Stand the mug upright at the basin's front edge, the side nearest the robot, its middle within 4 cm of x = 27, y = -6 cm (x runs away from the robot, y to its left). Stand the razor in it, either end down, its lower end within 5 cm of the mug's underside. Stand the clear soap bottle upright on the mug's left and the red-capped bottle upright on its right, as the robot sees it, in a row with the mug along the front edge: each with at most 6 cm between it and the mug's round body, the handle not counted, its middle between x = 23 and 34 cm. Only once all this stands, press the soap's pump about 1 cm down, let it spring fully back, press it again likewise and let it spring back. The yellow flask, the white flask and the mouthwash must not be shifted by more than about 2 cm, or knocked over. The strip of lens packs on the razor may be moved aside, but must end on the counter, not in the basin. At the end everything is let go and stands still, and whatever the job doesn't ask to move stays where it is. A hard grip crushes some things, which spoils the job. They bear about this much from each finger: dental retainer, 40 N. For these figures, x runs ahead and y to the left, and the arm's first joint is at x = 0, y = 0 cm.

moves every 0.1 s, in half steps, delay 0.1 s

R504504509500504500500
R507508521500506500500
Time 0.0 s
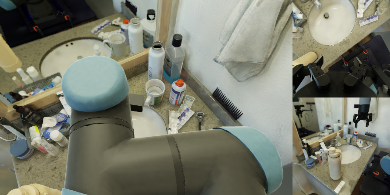C557 R485619284501600500599499484085

R519522548501516502494
R528532575502526504494
R542548612504538505488
R553562641505548507488
R562574663505556507487
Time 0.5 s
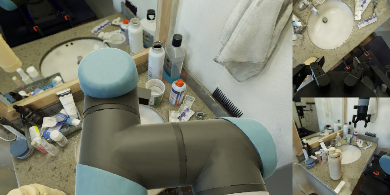C557 R488622292500600501597500475079

R568580676503560507487
R571584683503562507486
R573584687503564507486
R573586688504564509486
R574586690506564508487
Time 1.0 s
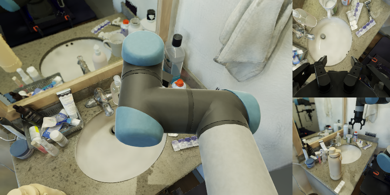C557 R497633318497600504585504447063

R574586690506564508486
R574586690506564508487
R574596686505562507485
R573604682505560507485
R563612660502550506492
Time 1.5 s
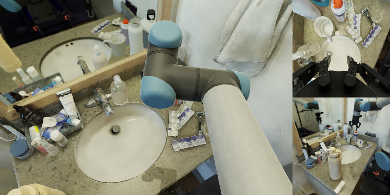C557 R508646347495600508562510422046

R556618639502540506492
R543608603502528504500
R531596576501518502500
R521574548501510502500
R513556529
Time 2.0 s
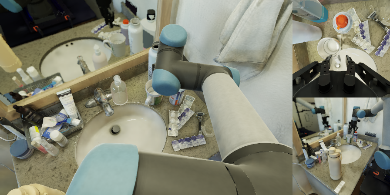C557 R515660366495599511547512412038

R509538516
R506524508
R504514505
R503510501
R502506499
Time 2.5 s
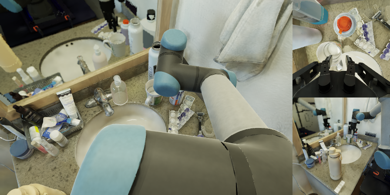C557 R517667369495599511545513411038

R502504499
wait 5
R500508496
R502518495
R502536495
R502552495
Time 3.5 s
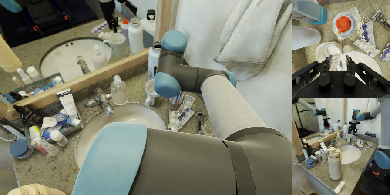C557 R517668369494599511544512411038

R499556498
R498558501
R498548501
R498540501
R498528501500500500462
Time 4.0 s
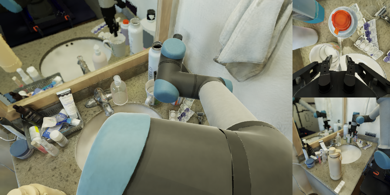C557 R517675369494599511544512411038

R498518501500500500462
R498510501500500500462
R498506501
R497502499500500500476
R497502499500500500491
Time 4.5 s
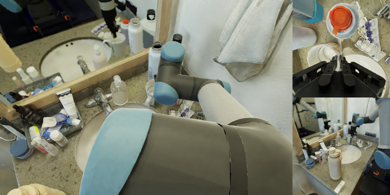C557 R517678369494599511544512411008

R497502499500500500494
R497502499500500500494
R497502499500500500494
hold
R498490496
R498478496
R499452483498496501494
R499426472500492500494
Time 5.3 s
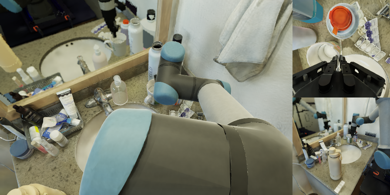C557 R517678369494599511544512411007

R497424438500478500494
R497430408502466499494
R494450367502452499494
R493468335502440499494
R492480311502434499494
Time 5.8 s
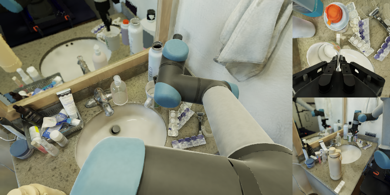C557 R517669358493599510555512417007

R491488299500428500494
R490492293500426500494
R489496289501424502494
R489498289503424501494
R488498287503424501494
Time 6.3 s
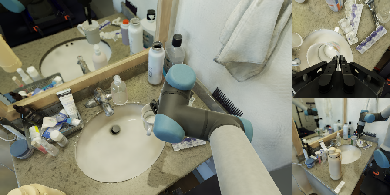C557 R515667329490599506581512443007

R488500287503424501494
R488500287503424501494
R489508300500430500494
R488514313500434500494
R490532352500450500494
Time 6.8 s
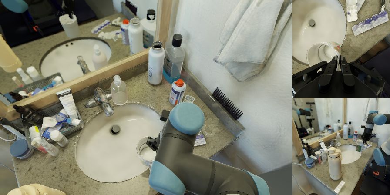C557 R514668297488599503597513478007

R494546385500462500494
R496552425502476499494
R497552453502486499494
R500544474502494499494
R501536487
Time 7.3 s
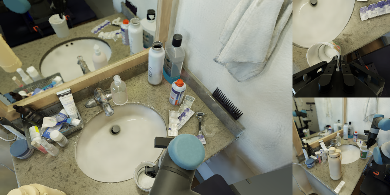C557 R512674280487599500599513496007

R502524495
R501514497
R502506499
hold
hold
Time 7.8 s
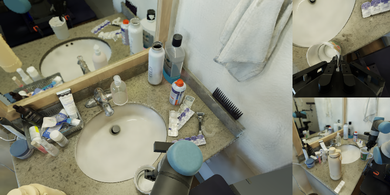C557 R512678279487599500599513497007

hold
hold
R501500502500500500523
R501500502500500500523
R501500502500500500523
R500500500500500500523
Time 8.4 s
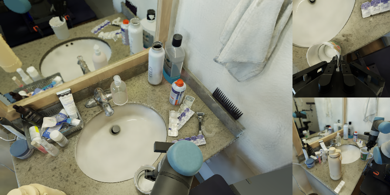C557 R513678279487599501599513497012

R500500500500500500513
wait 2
R502490499
R503478501
R507448501
R512422503
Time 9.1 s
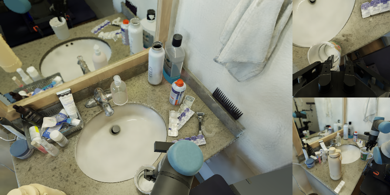C557 R513677279487599501599513497030

R525418517
R539420533
R563444564
R584464592
R607486621
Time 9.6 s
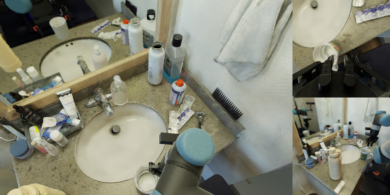C557 R517666283487599501599513497030

R622500641
R632516654505504496500
R639528660508506494500
R640544661515512489500
R640556661518518486500
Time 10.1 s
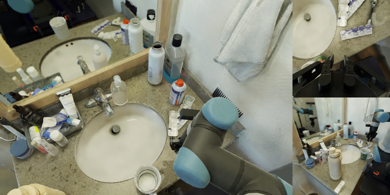C557 R535666304488599502599512496030

R636570657522522481495
R632580654526526480495
R612590632526524480493
R597596613523522483490
R567592580518516486500
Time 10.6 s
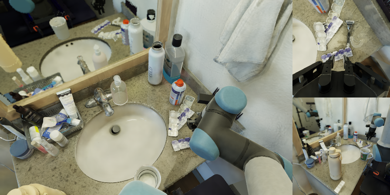C557 R555677327498599514599504486025

R545584553511512491500
R525568528507508495500
R513552514
R505536507
R501522502
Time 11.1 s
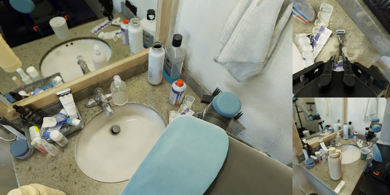C557 R562687335504598520598500481020

R500512500
R499508498
R499504498
R498504496
R498504496
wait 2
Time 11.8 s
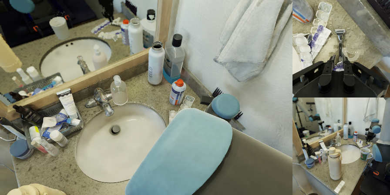C557 R562690335504598520598500480020

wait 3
R504506498500496500500
R505512496500492500500
R508518492500490500500
R508518492500490500500
R505522496500492500500
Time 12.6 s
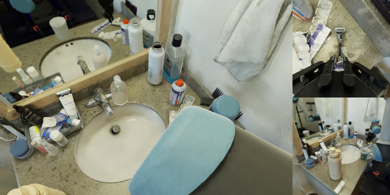C557 R562692334504598520598500482020

R503524501
R501522502
R500518496
R499514487
R496510480
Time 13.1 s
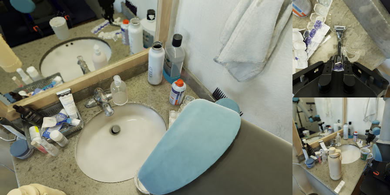C557 R563695334503598520599500485020

R496506480
R497508484
R497508488
R499510494
R499512498
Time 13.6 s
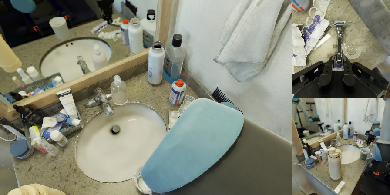C557 R562696331503598520599500485020

R500512500
R498510501
R498508501500500500481
R498504501500500500481
R498502501500500500481
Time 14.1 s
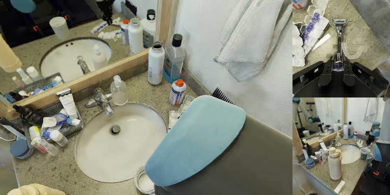C557 R562698331503598520599500485020

R499502503
R498502501500500500488
R498502501500500500488
R498502501500500500488
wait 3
R499490503
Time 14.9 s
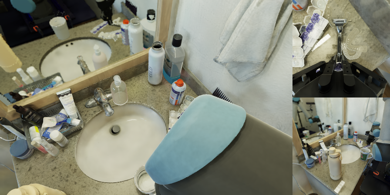C557 R563698331503598521599500484013

R501478506
R503468527
R508460549
R508440553
R506422550
R493392523494498501490
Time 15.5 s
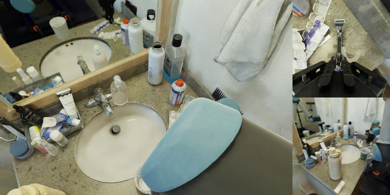C557 R563694335503598520599500484013

R477368497486498502490
R446356456469498505490
R421350423455500507490
R399352398442500508490
R387354381434500509490
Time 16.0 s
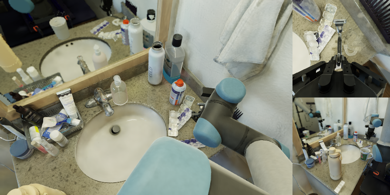C557 R559677332501600509599501484012

R379356374430498509490
R375358369428498510490
R370366362426498510490
R366374358426498510490
R361392351426500510490
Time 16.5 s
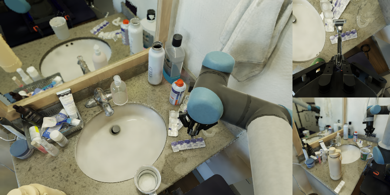C557 R543659316496597476599500484012

R357406346428500510490
R353430342430500511490
R349446339432498510490
R358464350439498509490
R368476361445498509490
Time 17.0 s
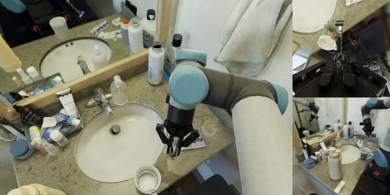C557 R519645291490579439599500484012

R391486386457500506490
R414492409465500504490
R439496435475500502490
R456498454484500503490
R472498471490500502490
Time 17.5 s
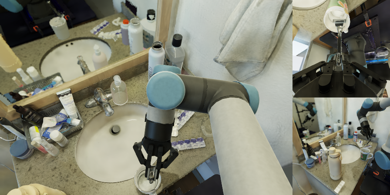C557 R504643275488563423599500484012

R484498483494500501490
R489498490
R493498494
R496498495
R497498497
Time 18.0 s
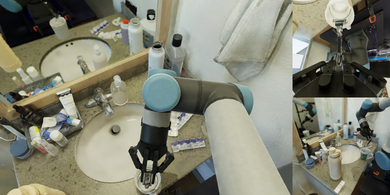C557 R501643272488560421599500484012

hold
hold
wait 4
R501512502
R501526502
R501558502
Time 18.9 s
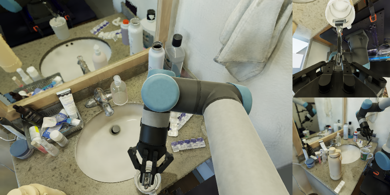C557 R501643272488560421599500484012

R501586502
R501606502
R501618502
R501606502
R500590500
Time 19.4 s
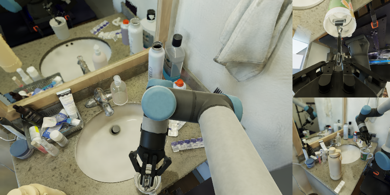C557 R501655272488560421599500484012

R500570500
R500552500
R500534500
R500522500
R500512500
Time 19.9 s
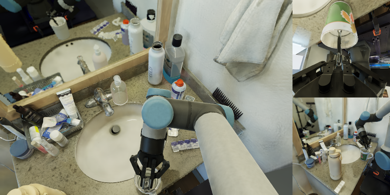C557 R501665272488560421599500484012

R500508500
R500504500
hold
R500502500501500502518
R500502500501498502518
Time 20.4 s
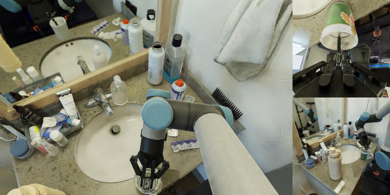C557 R501666272488560421599500484012

R500500500501498502518
R500500500500500500518
R502500499500500500511
hold
hold
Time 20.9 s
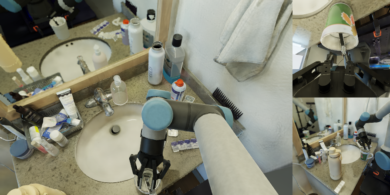C557 R501666272488560421599500485030

hold
R502492510
R504486518
R508466544
R512450569
R526440609513496499511
R537434641524492500511
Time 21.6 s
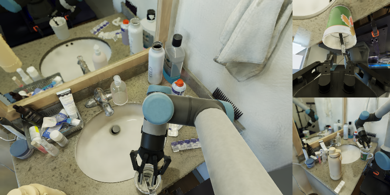C557 R502663276488560421599500485031

R553442667538486501525
R562450682549482503525
R570458692557478501530
R573464697562476501529
R576468700564476503531
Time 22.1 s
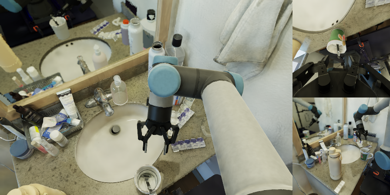C557 R509656300492574434600503492055

R577472702564476503529
R578478704564476503516
R579482706562478501514
R580488708562478501500
R580492708559478500500
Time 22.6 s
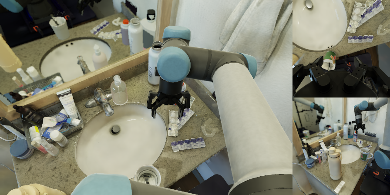C557 R519652327497591458600505505085

R580500708557478501500
R580506708557480501500
R574518690548482501500
R566530672542486501500
R553536636530490500500
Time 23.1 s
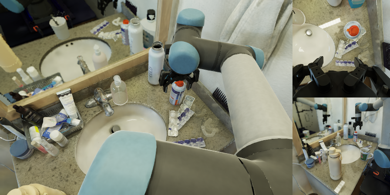C557 R531653357500599487599503517085

R542540606520492500500
R529536572512496502500
R520530550507498501500
R512520532
R508512518
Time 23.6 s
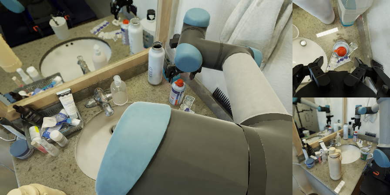C557 R537659375500600499598500522085

R505506511
R503502507
R502500506
R502500506
R502500504
hold
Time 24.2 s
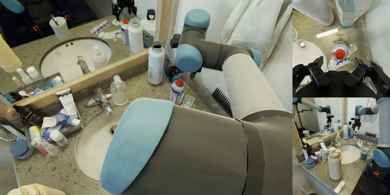C557 R538660376500600500598500522085

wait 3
R500512500
R500524500
R499550503
R499574503
R499584503
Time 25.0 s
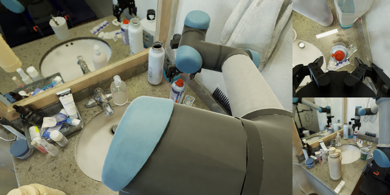C557 R538662377500600501598500522085

R498588501
R497574499
R498560496
R498540496497500499460
R498526496497500499460
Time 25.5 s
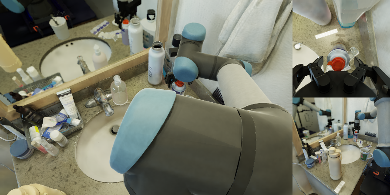C557 R539672378500600501598500522085

R498516496497500499460
R496510495
R496506495500500500460
R496504495500500500460
R495500493500500500460
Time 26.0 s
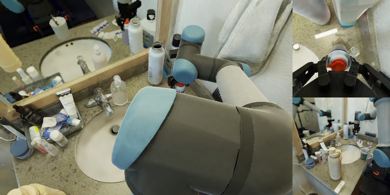C557 R539675378500600500598500522054

R495500493500500500460
R495500493498500501460
R495502493
R495502493
R496490495
R496478495
R496448491
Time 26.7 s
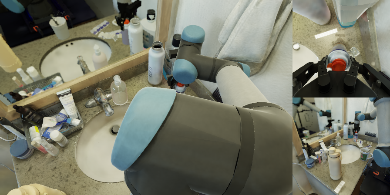C557 R539675378500600500598500522054

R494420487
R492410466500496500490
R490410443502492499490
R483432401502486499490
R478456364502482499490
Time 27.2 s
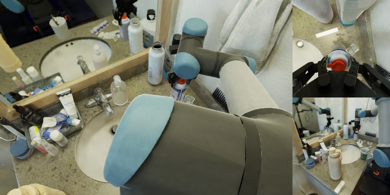C557 R538666374500600499597500523055

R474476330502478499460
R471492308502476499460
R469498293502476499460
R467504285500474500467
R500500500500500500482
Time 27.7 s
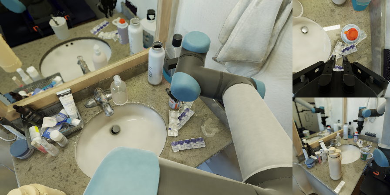C557 R534662350500600500594500533015

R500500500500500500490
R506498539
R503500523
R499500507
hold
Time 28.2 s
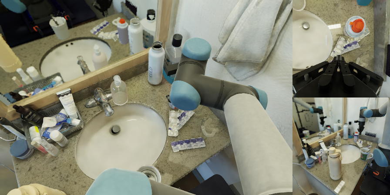C557 R534662346500600500594500535001

hold
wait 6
R502492510500500500525
R504486518500500500525
R507480551500500500540
R510476578500500500540
